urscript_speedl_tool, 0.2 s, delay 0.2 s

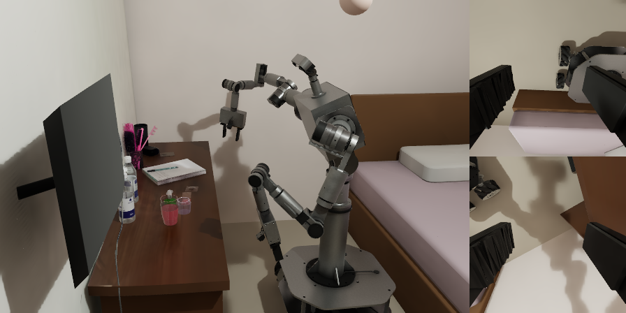R -22 707 2273, -10 99 13, -92 -15 38, 72. L 151 843 1304, 27 96 2, -13 1 99, 72. Base. Camera 848, 0 34 94, 100 0 0

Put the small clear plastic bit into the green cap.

speedl(in_tool([0.007, 0.003, -0.010, -0.01, 0.00, -0.03]), a=5) # right
rq_move(0) # right
speedl(in_tool([0.000, 0.000, 0.000, 0.00, 0.00, 0.00]), a=5) # left
rq_move(3) # left
set_base([0.000, 0.000, 0.00])
